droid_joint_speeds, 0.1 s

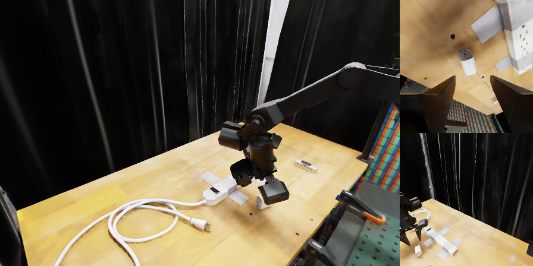R joints 11 127 87 -55 21 -43, 392 13 88, 0 -38 -93, 82 -53 21, 53. Camera 150 508 513, 65 -61 -45, -67 -74 3

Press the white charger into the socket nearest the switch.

[0.02, 0.74, 0.98, -0.85, 0.01, -0.85, 0.39]
